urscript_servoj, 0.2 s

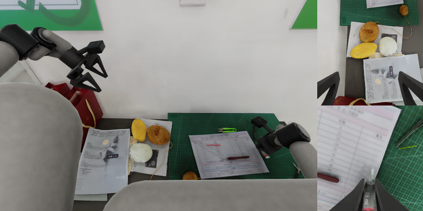R joints 22 39 14 -123 -24 65 -60, 413 -377 53, 27 6 -96, 40 -91 6, 14. L joints -25 71 -8 -110 19 13 -89, 503 262 352, -2 -57 -82, -100 3 0, 79. Torso joints 680. Base. Camera 62 58 678, 70 1 -71, 0 -100 -2
servoj([0.3783, 0.6814, 0.2485, -2.1540, -0.4216, 1.1334, -1.0464]) # right
rq_move(216) # right
servoj([-0.4345, 1.2376, -0.1332, -1.9137, 0.3366, 0.2263, -1.5524]) # left
rq_move(31) # left
set_torso([0.680])
set_base([0.000, 0.000, 0.0000])

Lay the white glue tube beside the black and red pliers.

servoj([0.4443, 0.6697, 0.3234, -2.2089, -0.4045, 1.1936, -1.0185]) # right
rq_move(234) # right
rq_move(33) # left
set_base([0.000, 0.000, 0.0001])
